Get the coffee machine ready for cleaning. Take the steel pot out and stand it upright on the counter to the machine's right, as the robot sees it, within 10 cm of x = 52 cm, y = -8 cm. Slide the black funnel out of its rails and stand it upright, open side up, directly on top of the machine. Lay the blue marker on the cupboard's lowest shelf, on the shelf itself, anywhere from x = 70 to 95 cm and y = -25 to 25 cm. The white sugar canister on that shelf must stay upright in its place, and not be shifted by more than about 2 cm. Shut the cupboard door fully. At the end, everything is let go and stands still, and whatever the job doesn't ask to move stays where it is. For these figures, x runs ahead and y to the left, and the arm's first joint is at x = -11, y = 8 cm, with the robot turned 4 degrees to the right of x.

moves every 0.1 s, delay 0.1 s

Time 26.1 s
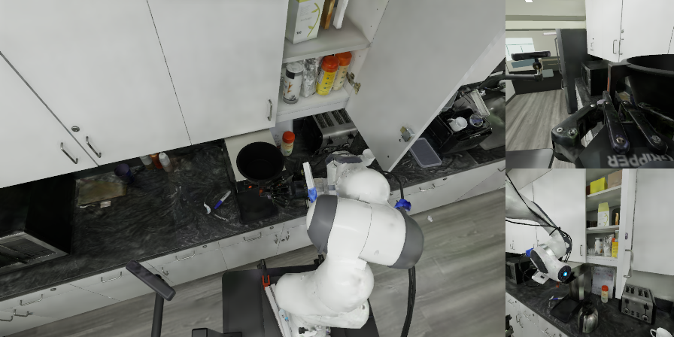C557 R505718371400503496496504600010e552625299

R486510563499506501491
R489508550499505501491
R492507538499504500491
R493507532499504500491
R493510527500504500491
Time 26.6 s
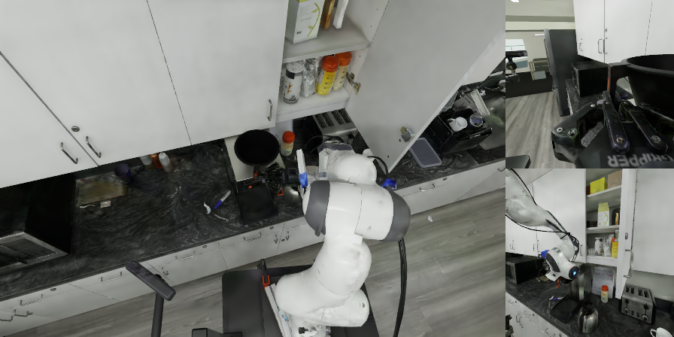C557 R501722389400502501501505600010e552630312

R493513523500503500491
R494516519
R495519516
R496519514
R496518512502503500491
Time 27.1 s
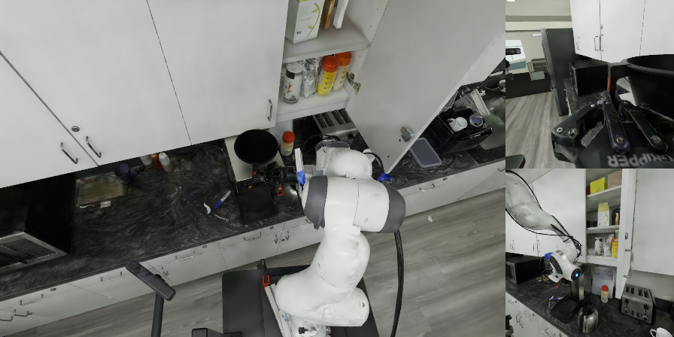C557 R500726392400503502502507600010e553632316

R498511505502503500491
R499504498502503500491
R500503497502502500520
R499503497502502500520
R499503497502502500520
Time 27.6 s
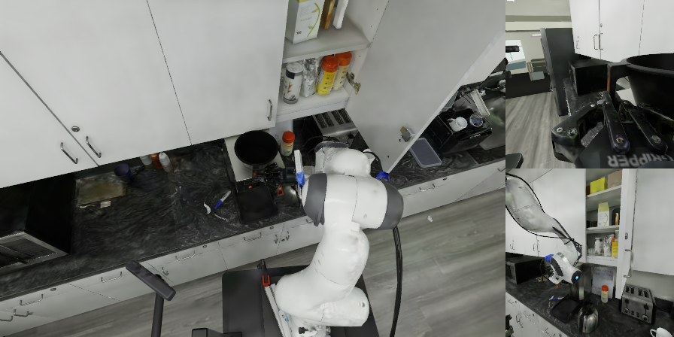C557 R500728393400502502502506600019e553633318

R500503498501502500510
R500502498
R500502498
R500502498
hold
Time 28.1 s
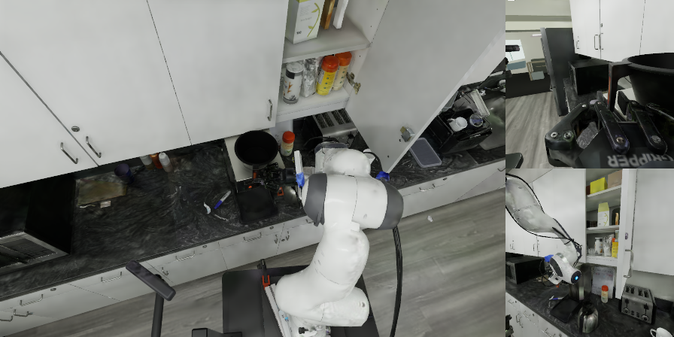C557 R500729392400502502502506600030e553633318

hold
hold
hold
hold
hold
